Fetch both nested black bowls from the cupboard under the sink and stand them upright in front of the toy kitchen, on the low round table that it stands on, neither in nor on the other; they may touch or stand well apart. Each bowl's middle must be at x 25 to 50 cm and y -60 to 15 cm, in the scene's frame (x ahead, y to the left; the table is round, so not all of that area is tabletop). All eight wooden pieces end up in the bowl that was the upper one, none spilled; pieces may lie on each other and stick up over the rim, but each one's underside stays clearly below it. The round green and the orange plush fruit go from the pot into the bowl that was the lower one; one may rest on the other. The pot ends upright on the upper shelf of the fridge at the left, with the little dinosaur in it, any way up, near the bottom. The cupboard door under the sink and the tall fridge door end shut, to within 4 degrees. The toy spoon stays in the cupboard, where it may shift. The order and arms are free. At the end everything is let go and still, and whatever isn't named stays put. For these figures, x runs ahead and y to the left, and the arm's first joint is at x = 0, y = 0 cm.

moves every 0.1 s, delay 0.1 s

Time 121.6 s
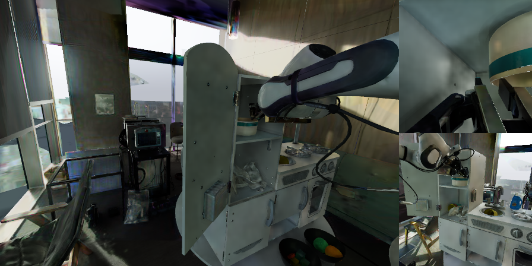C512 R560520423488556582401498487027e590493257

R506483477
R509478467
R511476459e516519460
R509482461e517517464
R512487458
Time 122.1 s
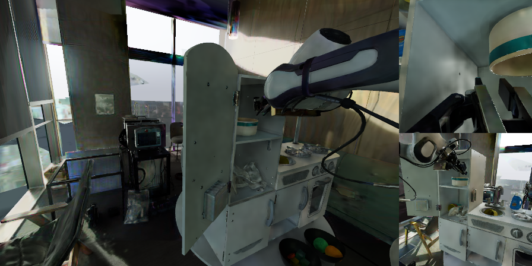C512 R563511413490556582401499488027e590498248

R514494459
R515497461
R512500469
R511501472
R510503476
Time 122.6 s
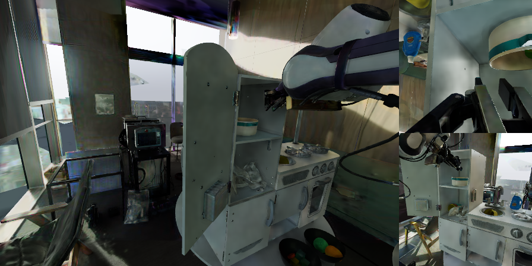C512 R567508403490556582401499489027e593504239

R509503479
R507503481
R506503484500497501500
R505503486500497501500
R504504487499497501500
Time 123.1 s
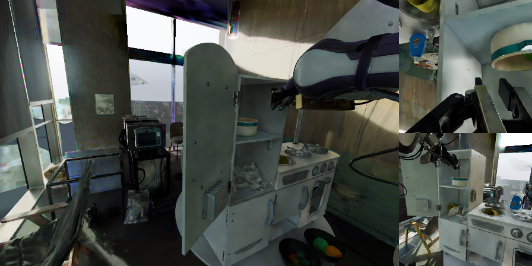C512 R569507398491555583401499490027e594509234

R504504487499497501500
R504503487499497501500
R503504489499497501500
R501504492499497501500
R500505494499496501500
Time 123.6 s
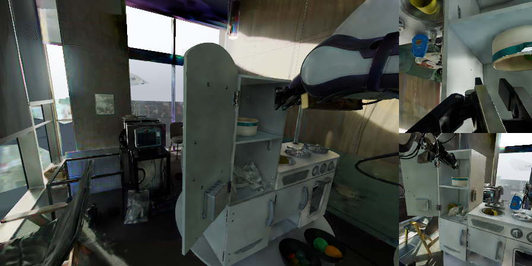C512 R571506395491555583401498490027e595511232

R500505496499496501500
R500506497499496501500
R499505497499496501500
R499504497499497500500
R499503499
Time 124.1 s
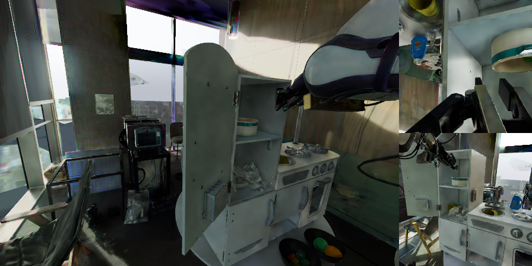C512 R571507394489556582401497488027e596511231

hold
hold
hold
hold
R500499502
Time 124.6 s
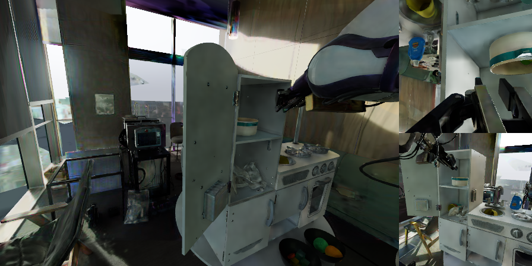C512 R571508393488556582401498487027e597511231

R500499502
R500499502
R500499502
R500499502
R500499502
R500499501
R500498501
R500498501
R500498501
R500498501
R500498501
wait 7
R497498495499498500500
R495495490499496500500
R489488478498492499491
R484484467497489498491
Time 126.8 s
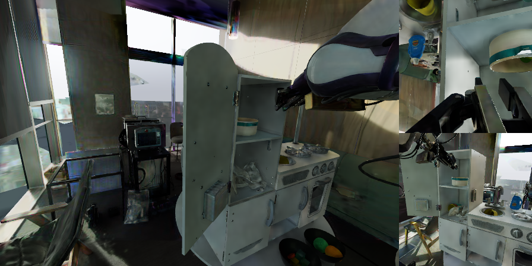C512 R570506393488556582401499486025e598511230

R484485465496488499493
R483483459496487499492
R483483456496486498492
R482482453496485498493
R486487461496488498500
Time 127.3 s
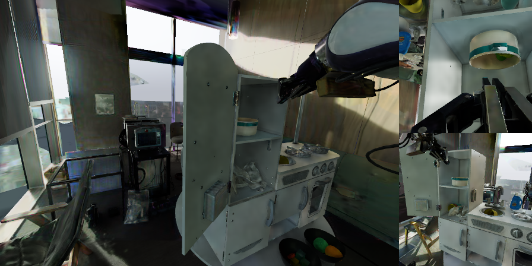C512 R563498382478558578404501473010e604513228

R485486462496487498493
R484485461495486498493
R480482458495484497495
R485486466496487498500
R476480463495484497500
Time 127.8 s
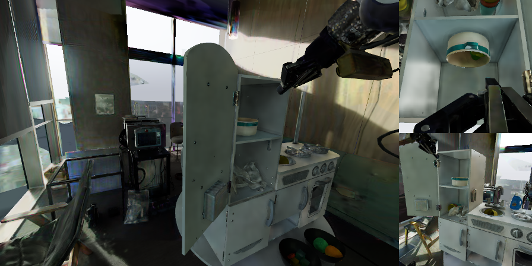C512 R556491370469561573409502459003e611513227

R468475460494480496500
R456467458493475496490
R448461458492472496497
R443459461491471496497
R440458462490470496500
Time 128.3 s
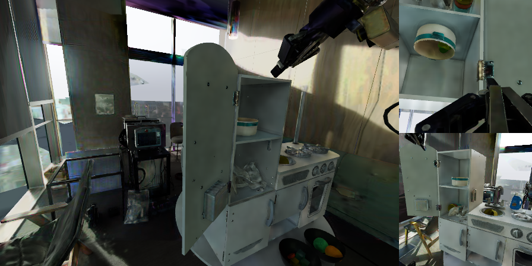C512 R542480356457566562421506439000e617507233

R438457463489469495500e515450560
R437456462489469495500e508450565
R439460468490472496500
R443465474491476497500
R451472480493480497500
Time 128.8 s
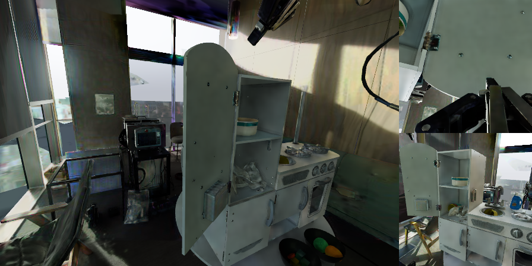C512 R521465346446574540444504417000e619493251

R452478489494484498500
R452483496494487498500
R456487500495490499500
R458493508496493499500
R460498515497497499500
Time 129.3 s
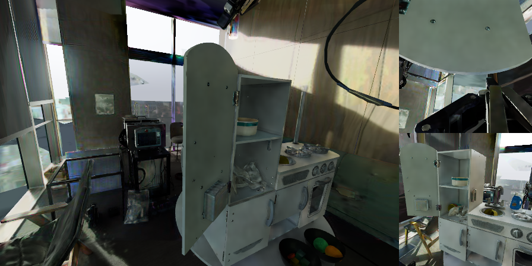C512 R506461347442576531454502411000e614486265

R462501518
R463509518498501500500
R464516517
R471518512
R476525508
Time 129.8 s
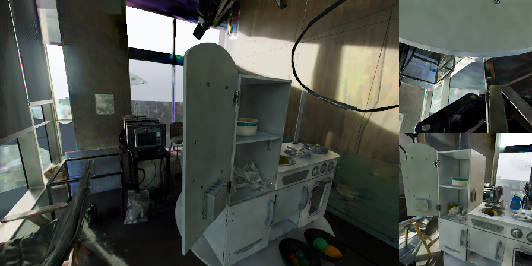C512 R493466356443577529454500411000e608483275

R481533505
R491532498
R500528491
R516516480
R528507469
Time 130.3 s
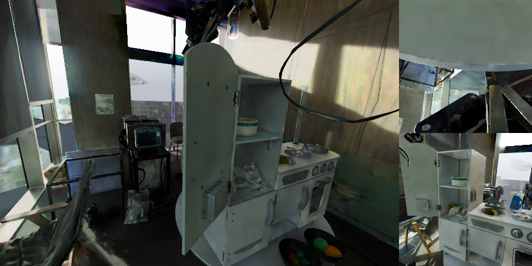C512 R489475360444578529453499411000e608483275

R538501461501498500500
R545500457
R544502458499497499500
R547505460498497499500
R548507462497497499500
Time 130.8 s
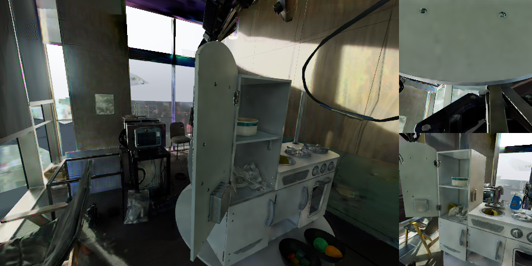C512 R502472351445577531453502412000e614486264

R549507463497497499500
R538508469497497499500
R539508472497498499500
R541509475496498499500
R547509476496499499500e527515478
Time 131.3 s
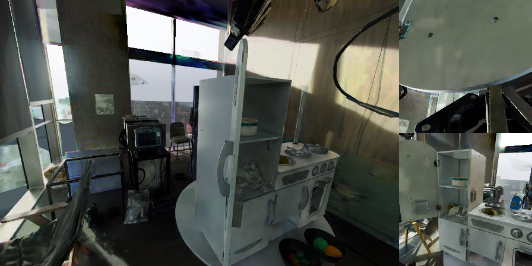C512 R516472344447579531452503413000e620490256

R537509479496498500500
R540508483497500500500
R543509487497502499500
R550509491498505498500
R541509491498503498500
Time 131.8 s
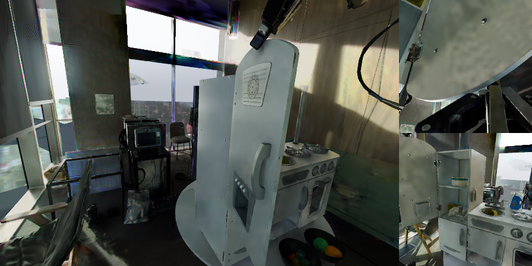C512 R530472342449580531448500415000e624493251

R542509496498506498500
R544509500498508497500
R549509505497510497500
R539509503497508498500
R538508507497510499500
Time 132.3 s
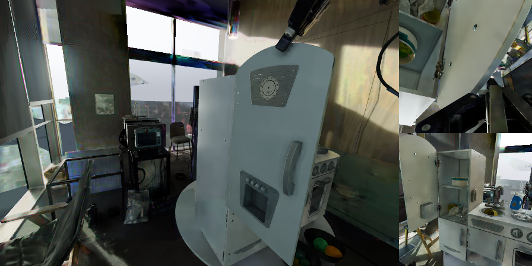C512 R544472345454582535440501420000e626495248

R539508511498513499500
R543508515498515499500
R544508521498516499500
R542508524498517500500
R540508527497517500500
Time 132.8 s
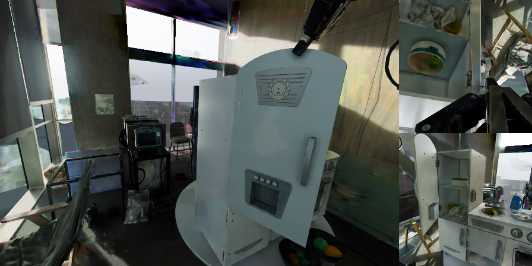C512 R559472355463582543425501434000e623495247

R535508531498517500500
R529506536498516500500
R525505540499515501500
R516504530499511501500
R512503532499509501500
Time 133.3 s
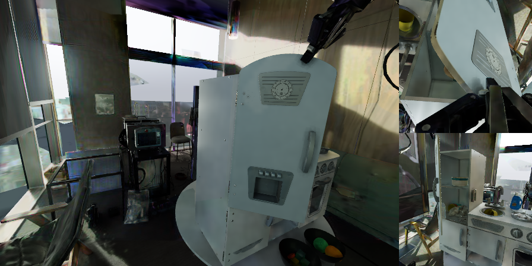C512 R569474367472583548415501448000e619494248

R510501535499509501500
R510499541499509501500
R507499532499507501500
R502499535499506501500
R499498534500505501500
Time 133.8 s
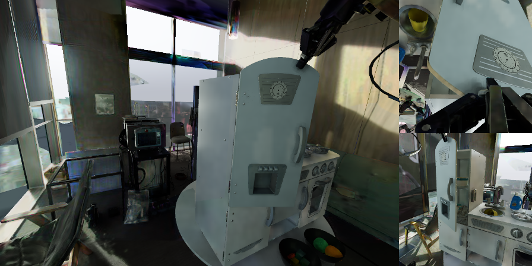C512 R573475380476583550410501457000e616490255

R497497534500505501500
R496497528500504500500
R495497524499503500500
R494497520
R494497516
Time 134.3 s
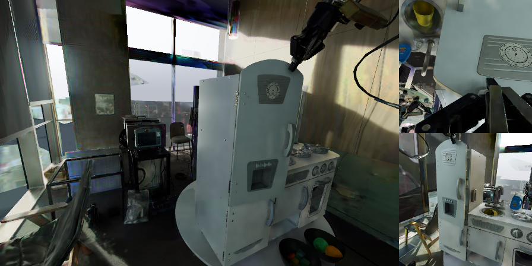C512 R573475391479583551408501461000e614487262

R494497513500502501500
R495497511
R495498509
R496498505
R495498505
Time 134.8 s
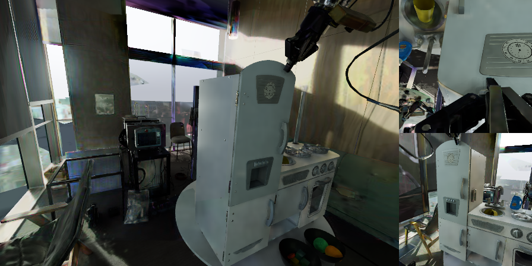C512 R572475396479583552407500462000e613485266

R495498505
R494498505
R495499504
R495499504
R495499504
R495499504
R495499504
R495499504
R495499504
R495499504
R495497503
R496496501
R499493496
R501489491
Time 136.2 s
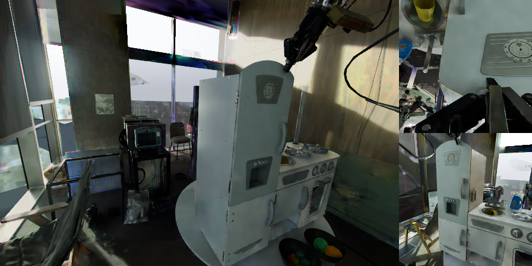C512 R572474397479583552407500462000e613485266

R505486484
R508484476
R511483468498500500514
R514482463498500500513
R513485466498500500530
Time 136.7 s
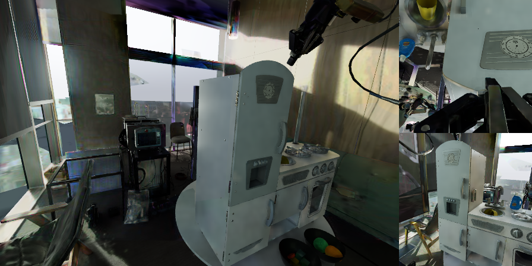C512 R575468392479582553407501463012e613485265

R511489471499500500520
R508494477498499500518
R506497481498499500510
R505498484
R504498484498499500513
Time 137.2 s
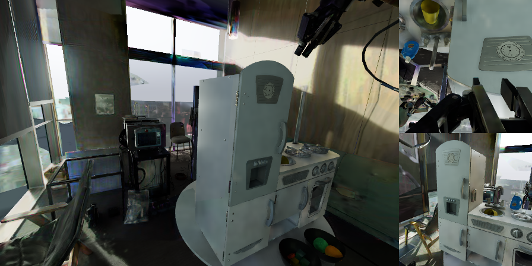C512 R578464385480582553407501464033e614486262

R505498484498499500513
R505498484498499500511
R504499485
R503501487
R502502489
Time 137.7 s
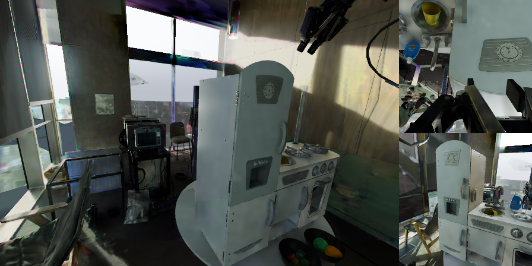C512 R579463383480582553407501464045e614487262

R501502490
R501503491
R501503491
R501502492
R500501494
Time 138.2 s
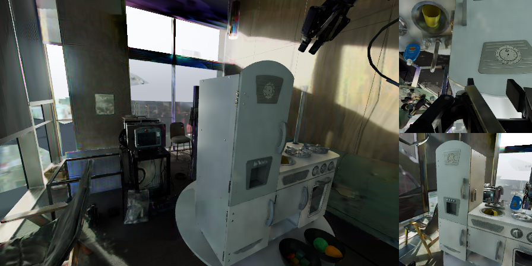C512 R579463382480583552407500464045e614487261

R499500496
R498500498
R498501500
R498501501
hold
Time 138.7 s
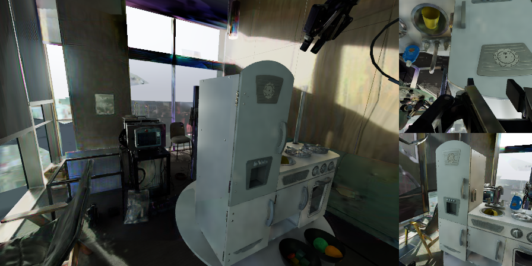C512 R579463381479583552407500463045e615487261

hold
hold
hold
hold
hold
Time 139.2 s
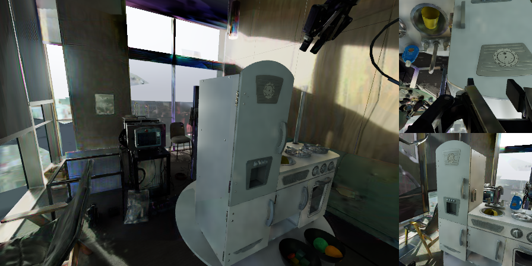C512 R579463381479583552407500463045e615487261

hold
hold
hold
hold
hold
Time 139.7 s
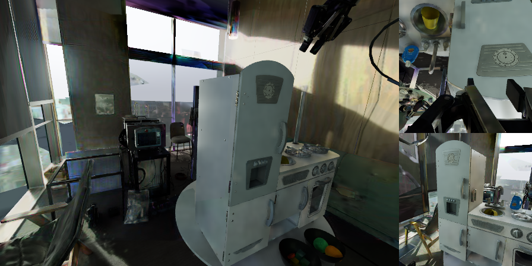C512 R579463381479583552407500463045e615487261

hold
hold
hold
hold
hold
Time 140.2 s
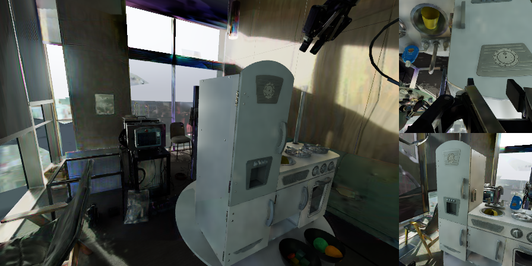C512 R579463381479583552407500463045e615487261

done
